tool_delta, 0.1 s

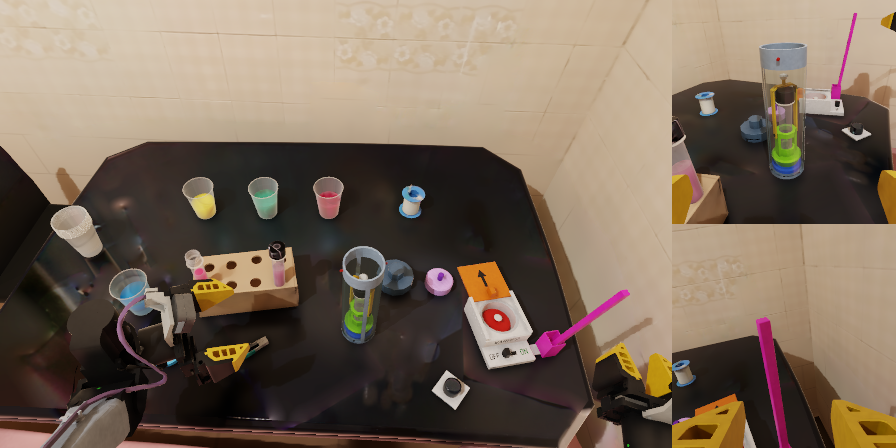R 401 547 226, 28 -3 96, 95 12 -27, 40. L -157 597 307, 93 2 37, 37 1 -93, 93. Camera 788, 0 77 64, 100 0 0

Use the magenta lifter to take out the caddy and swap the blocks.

R511491523523507484500 L500500500500500500501
